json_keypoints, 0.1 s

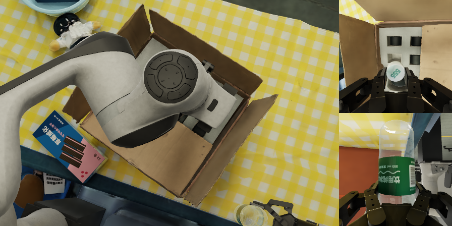R 250 -269 128, 0 95 -32, -100 0 1, 56. L 457 -23 338, 24 -9 -97, -94 24 -25, 30. Camera 248 -42 1102, 19 7 -98, 35 -94 0
{"right": {"points": [250.6, -383.1, 165.4, 288.0, -269.2, 127.2, 212.3, -269.2, 127.9]}, "left": {"points": [428.4, -12.6, 453.7, 433.3, -17.0, 331.2, 480.4, -29.3, 343.9]}}

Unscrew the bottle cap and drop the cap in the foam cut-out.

{"right": {"points": [255.4, -388.8, 154.9, 274.5, -275.0, 117.6, 238.7, -274.6, 117.6]}, "left": {"points": [448.1, -4.7, 410.9, 470.2, -10.4, 292.7, 488.9, -15.2, 298.1]}}
